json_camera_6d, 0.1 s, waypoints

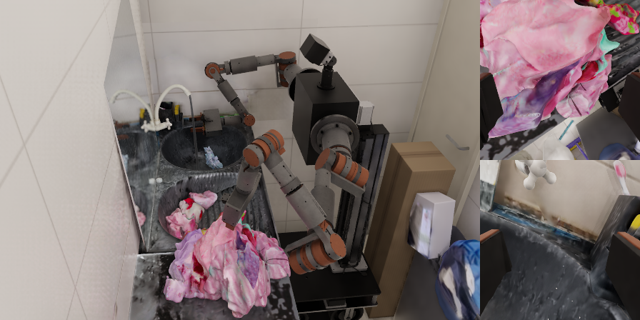R -243 -180 2152, -99 11 -13, -17 -81 56, 61. L -11 164 1248, -15 62 77, 42 -67 61, 72. Camera 1103, 0 -83 -56
{"right": {"position": [-0.243, -0.180, 2.152], "rotation": [0.039, -0.572, -0.820, -0.166, -0.812, 0.559], "gripper": 0.061}, "left": {"position": [-0.011, 0.164, 1.248], "rotation": [-0.894, -0.420, 0.156, 0.421, -0.667, 0.615], "gripper": 0.072}}

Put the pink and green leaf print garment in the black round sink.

{"right": {"position": [-0.276, -0.207, 2.126], "rotation": [0.198, -0.449, -0.871, -0.278, -0.878, 0.390], "gripper": 0.061}, "left": {"position": [-0.011, 0.164, 1.248], "rotation": [-0.892, -0.420, 0.168, 0.428, -0.664, 0.613], "gripper": 0.072}}
